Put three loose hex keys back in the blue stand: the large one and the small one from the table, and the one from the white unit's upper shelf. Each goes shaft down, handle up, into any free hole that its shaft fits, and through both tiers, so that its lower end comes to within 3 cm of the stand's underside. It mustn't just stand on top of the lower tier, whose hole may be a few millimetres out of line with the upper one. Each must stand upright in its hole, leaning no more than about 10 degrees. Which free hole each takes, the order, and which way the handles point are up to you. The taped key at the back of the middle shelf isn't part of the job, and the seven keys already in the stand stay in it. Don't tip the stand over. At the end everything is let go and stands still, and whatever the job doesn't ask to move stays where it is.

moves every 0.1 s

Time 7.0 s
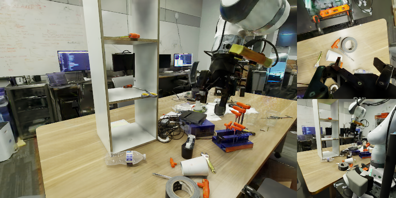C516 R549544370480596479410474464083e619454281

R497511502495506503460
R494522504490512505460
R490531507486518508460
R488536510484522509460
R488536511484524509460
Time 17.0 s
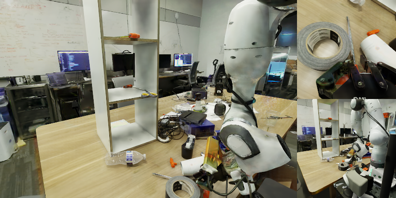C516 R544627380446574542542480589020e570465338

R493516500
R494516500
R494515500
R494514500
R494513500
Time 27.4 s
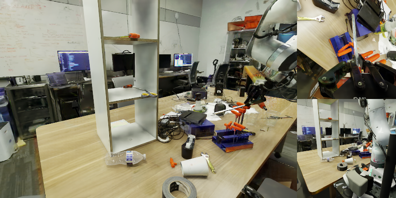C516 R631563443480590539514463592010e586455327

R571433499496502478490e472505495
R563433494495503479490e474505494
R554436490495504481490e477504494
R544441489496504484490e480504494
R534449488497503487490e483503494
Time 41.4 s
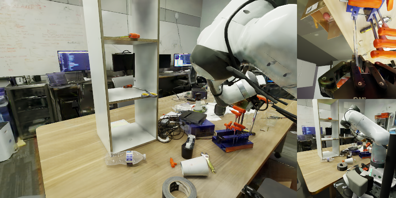C516 R648574451566571527466496594010e544490344

R497507515492496497490
R497508516492496497490
R497508516492496497490
R497509516492496496490
R497508514494497497490
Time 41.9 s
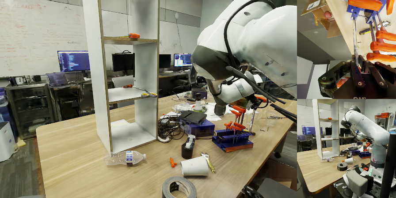C516 R647575454565571526460504592010e546490346

R498507511495499497490
R499506509497500498490
R500506508497500498490
R500506508498501498490
R500506508498501498490
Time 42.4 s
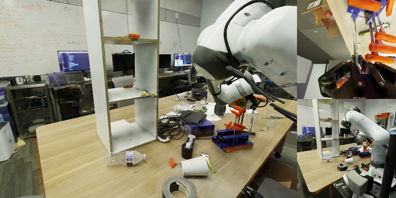C516 R647575455565572525459506591010e546491347

R500505507
R501503505
R501501503
R501500502
hold
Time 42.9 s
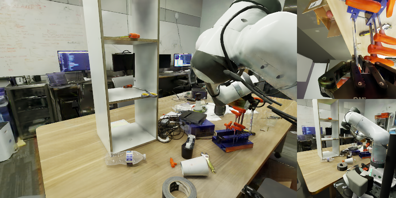C516 R647577456566571523459508591010e546493348

hold
hold
hold
hold
R501504500500495501490
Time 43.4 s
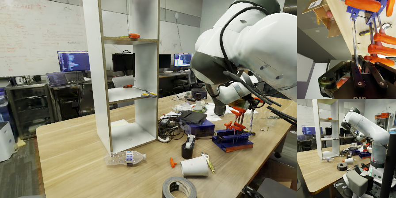C516 R647577456567571523460508591010e546493349

R502510499500491501490
R502514498500487501490
R501517496500484503490
R499513494499486503490
R497510493499488504490
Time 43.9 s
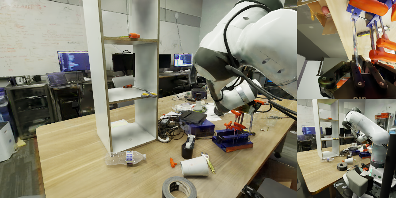C516 R649581458565569531450508586010e549492351

R496507492499489504490
R495507492499491504490
R495507492499493504490
R494507492498495503490
R494506492498496502490
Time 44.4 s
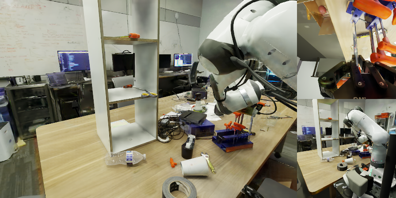C516 R649583457562570535446506584010e552489352

R494507492498496502490
R495508492498496502490
R495508492499496502490
R495507492499496502490
R495507492498496502490
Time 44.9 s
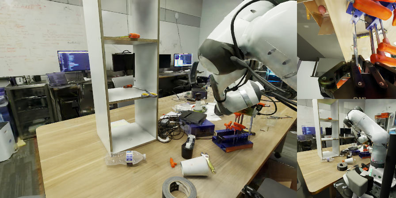C516 R649584457562570535445506584010e553489352

R494507492498497502490
R494507492498497502490
R494507491498497502490
R495507491498497502490
R495507491498498503490
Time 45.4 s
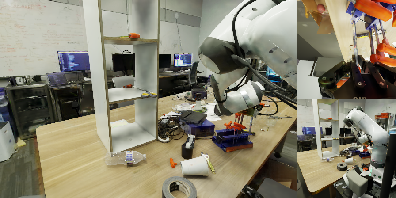C516 R649584457561570537443506582010e553488352

R496507492498499503490
R496507492498500502490
R496507493
R496507494
R497507494
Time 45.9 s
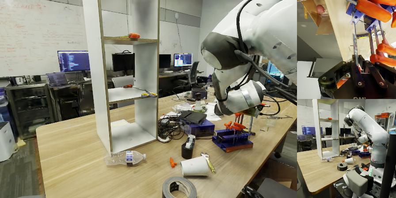C516 R648584457560571538442506581010e554486351

R497507494
R497502495499501500490
R497496496501502499490
R497495497502502497490
R497494498503502496490
R498495499504502496490
R499496499504502496490
R501496500503503497490
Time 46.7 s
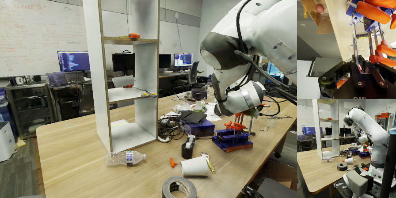C516 R647584456560570539441506581010e554486351

R501496500503503497490
R501496501503503497490
R501496501503503497490
R502496501503503497490
R502496501503503498490
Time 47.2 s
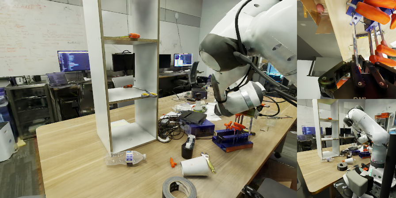C516 R647583456561569539442506581010e553487351

R502496501502502498490
R502496502
R503496502
R503496503
R503496503
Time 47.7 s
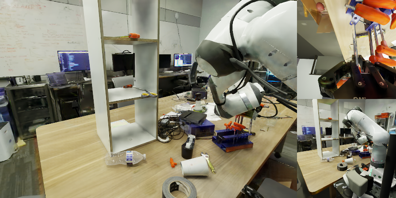C516 R647584456563568539443505582010e550489350

R503496503
R503496503
R502497503
R502497503
R501498502
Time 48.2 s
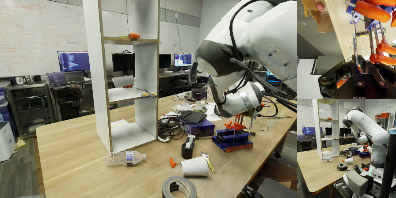C516 R648583456563568539444505583010e550489350

R500499502
hold
hold
hold
hold
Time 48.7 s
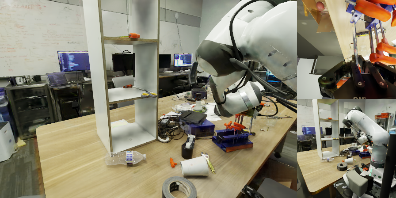C516 R648582456563567539443506582010e550489350

hold
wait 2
R499502499499500502490
R500504499498500503490
R500505499498500503490
R499506499
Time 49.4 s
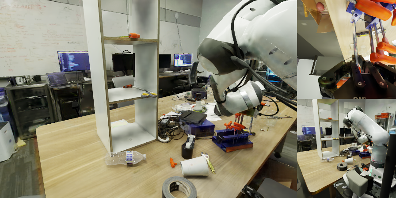C516 R648582457562569538443505582010e552488351

R498506498
R497507498
R497508498
R497508498
R497508498
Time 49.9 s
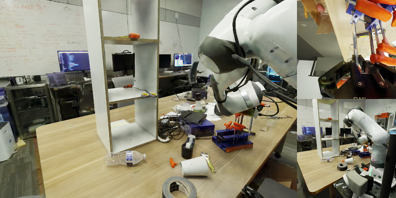C516 R648583457561569538443505582010e552488351

R498507498
R498506498
R498506498
R498506498
R498506498
R498506498
R498506498
R498506497
R498506497
R496502497501500499490
R495497497502500497490
R493498496502500496490
R492498496503500494490
R492499496503500494490
R493501495503501495490
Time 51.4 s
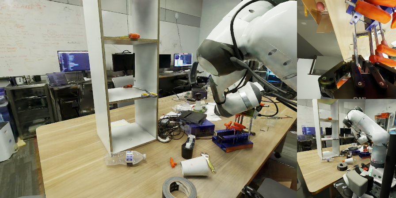C516 R647584457562568539442507581010e551489351

R496501494504501498490
R499501492505502500490
R502501493505502502490
R503501494504503504490
R503501496501503504490
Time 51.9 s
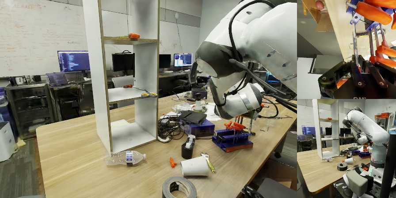C516 R648584456563567540442506581010e550490351

R502500499499502504490
R500499500498502502490
R499499502497502501490
R497499501497501499490
R495499500498501497490
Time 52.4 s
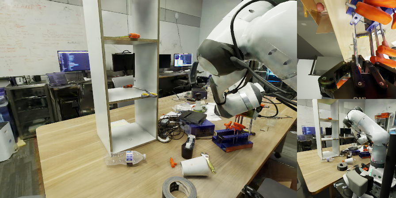C516 R648584456562568538443506582010e551489351

R495499498500500496490
R495499496502500496490
R497499497501501497490
R499500497501501499490
R500501497
R500502497
R500502497
R500502497
R500502497
R500502497
R500502497
R500502497
R500501497
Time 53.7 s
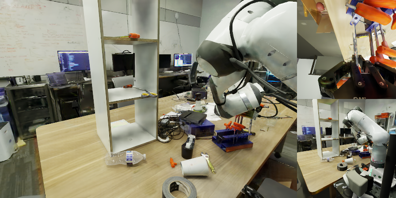C516 R647584456562568539443506582010e551490351

R499501497
R500503497
R500504498
R499505498500499500490
R499507498
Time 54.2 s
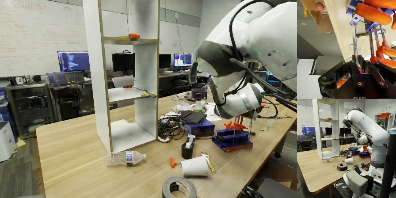C516 R648584456563568539443505582010e551490351

R499509498500497500490
R499510498499497500490
R499511498499496501490
R498513499498496501490
R498513498497496502490
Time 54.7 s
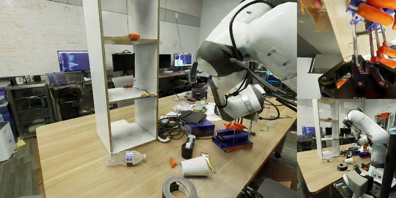C516 R648585456563566542441504581010e551490352

R498512498497497502490
R497512497496498502490
R497512497496498502490
R497512497496498502490
R497512497496498502490
R497512497496498502490
R497512497496498502490
R497508497496500502490
R496504497496502502490
R495502497496502500490
R494499497497502499490
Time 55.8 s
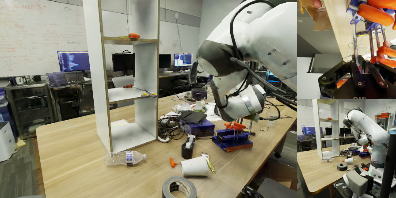C516 R648585456562565543441504581010e551490352

R493499498497502498490
R492500498497501497490
R495501499497501497490
R497502499497502498490
R498503499498502499490
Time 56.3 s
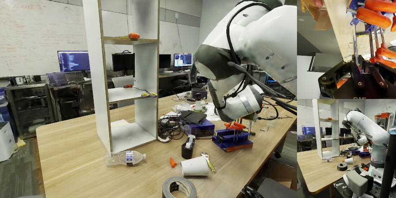C516 R647585456564565542441506580010e549491351

R499504498499502500490
R499505498
R499506499498502500490
R499506499
R499506499
R499506499
R499506499
R499506499
R499506499
R499506499
R499506499
R500502499498502502490
R502499499498502503490
R502499499498496504490
R503498498498490505490
R502498498498483506490
R501498498498477506490
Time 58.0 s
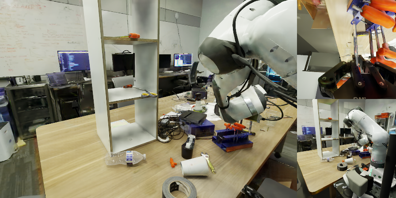C516 R648585456560565547435506576010e555487352

R499498497497476506490
R496498496497476506490
R495499495497482505490
R495500495497487504490
R494502495497492502490
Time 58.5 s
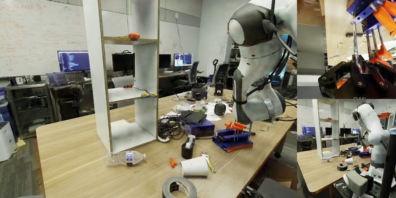C516 R649585456546567558420502560010e575475355

R494503495498495501490
R494505495498496500490
R494507495497496500490
R495507496497497500490
R495507496497497500490
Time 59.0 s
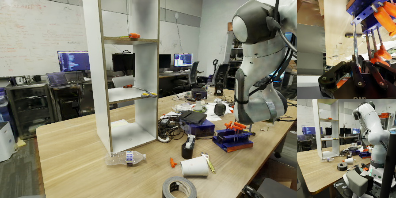C516 R649585456544567559419501559010e578474355

R495507496497497500491
R495507496497497500490
R495507496497497500490
R495507496496497500490
R495507496496497500491
R495507496496497500490
R496504497496497500518
R497501497496497500517
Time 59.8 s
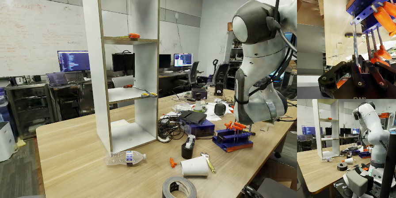C516 R648585456544567559419501558014e578474355

R497501497496497500517
R501499497497498500508
R502498493497499500500
R501499490
R496498479
R492496468
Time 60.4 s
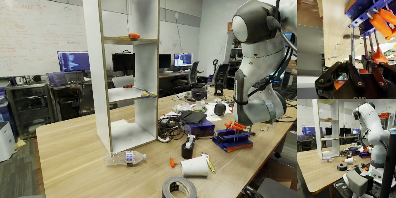C516 R646587455543568559418502557027e577473354

R489487463
R490477461
R492467466
R494461470
R496460472
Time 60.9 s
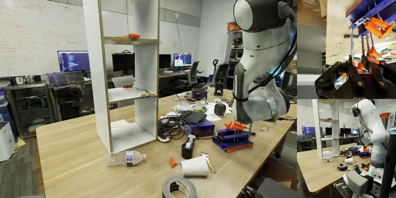C516 R641578447544567560418502557027e572468344

R496462473497500501500
R497476478496499502500
R499489483496499502500
R502498487496499502500
R507500490497500501500
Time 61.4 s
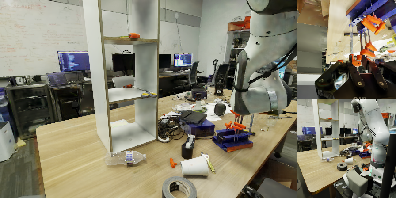C516 R638570443543567560418502557027e572462334

R507499492
R506499494
R504499495
R501499497
hold
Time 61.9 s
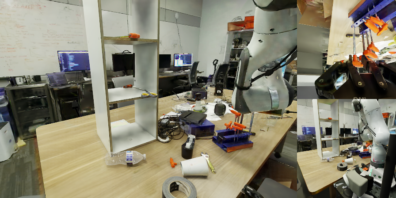C516 R640570441543569559418503557027e573461333

hold
hold
hold
hold
hold
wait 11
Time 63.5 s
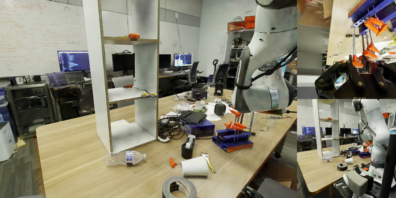C516 R640570440542569559417503556027e574460333

hold
hold
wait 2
R504512508500499501495
R508524515500497502495
R512533522500495503500
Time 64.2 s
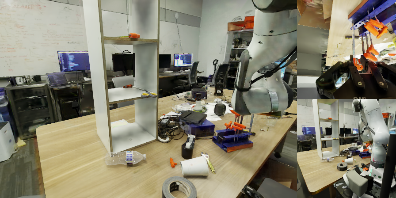C516 R640575442541570558417503555022e576462337

R517536526501494503500
R520532531501495503500
R519528535502496503500
R515520536502497502500
R511515535502498501500
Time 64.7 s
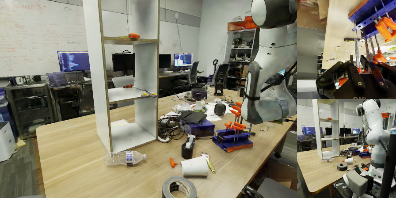C516 R648585451537571560415500552022e586467351

R503509528
R495505521
R491503514
R490502510
R491501508
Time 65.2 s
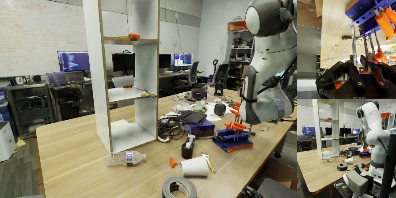C516 R648587456537570561414500551022e587471355

R491500507
R493500505
R493501504
R498501502
R501501500
R505501498
R509501496
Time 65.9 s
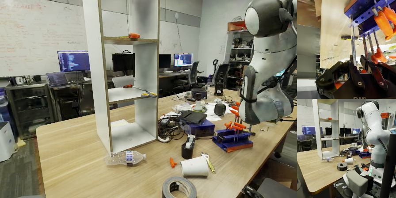C516 R648587457537570561414500552022e586471355

R508501496
R508501496
R507500495
R504500496
R501500497
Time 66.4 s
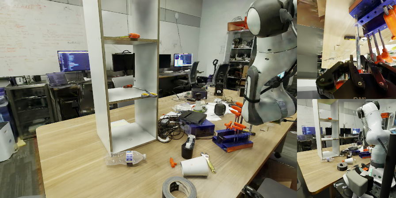C516 R651587455538571560415501552022e588471355

R496499499
R493499501
R490499502
R491499502
R492499502
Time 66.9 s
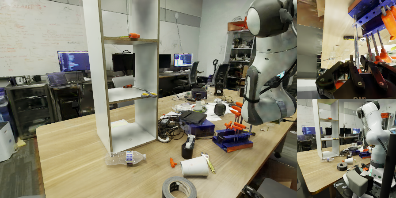C516 R650587456537571560414501552022e588471355

R494499501
R496499501
R496499501
R496499501
R497499501
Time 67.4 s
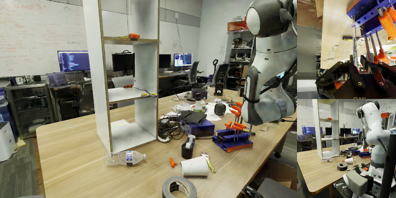C516 R649587456536571561414500551022e588471355

R499498500
R500498500
hold
R501498500
hold
